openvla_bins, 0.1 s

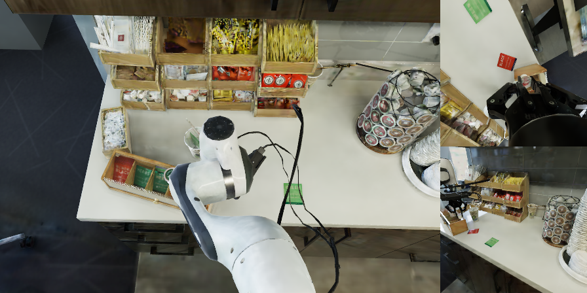R -10 109 1031, -1 44 90, -56 74 -37, 29. Camera 1112, 1 -45 -89

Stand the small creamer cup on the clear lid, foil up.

119 129 127 128 128 128 56
